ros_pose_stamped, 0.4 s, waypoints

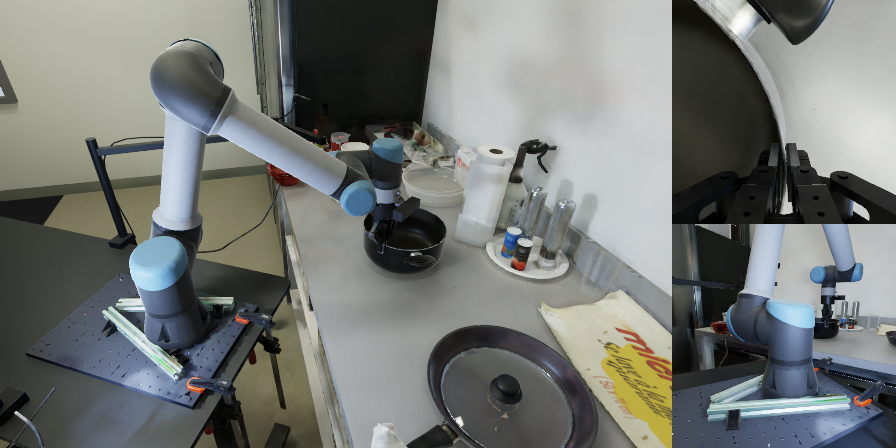R 506 -231 100, 1 0 -100, -100 -8 -1, 4. Camera -227 -762 746, 61 58 -54, 69 -72 0
pose: {position: {x: 0.5063, y: -0.2312, z: 0.0999}, orientation: {x: -0.736, y: 0.677, z: -0.003, w: 0.001}}
gripper: {position: 0.0042}

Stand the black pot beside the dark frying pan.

pose: {position: {x: 0.5046, y: -0.2301, z: 0.1031}, orientation: {x: -0.736, y: 0.677, z: 0.000, w: -0.001}}
gripper: {position: 0.0004}
